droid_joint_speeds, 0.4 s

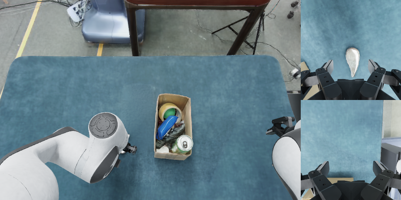R joints -9 -33 -13 -150 -8 118 31, 340 -394 291, -1 -1 -100, -100 3 1, 85. L joints 2 3 -25 -155 3 157 130, 373 83 80, 1 0 -100, 37 93 0, 70. Camera 247 -31 863, 39 0 -92, 1 -100 0

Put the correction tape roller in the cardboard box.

[0.00, 0.00, 0.00, 0.00, 0.00, 0.00, 0.00, 0.00, -0.01, 0.09, 0.04, 0.01, 0.12, 0.07, -0.10, 0.17]
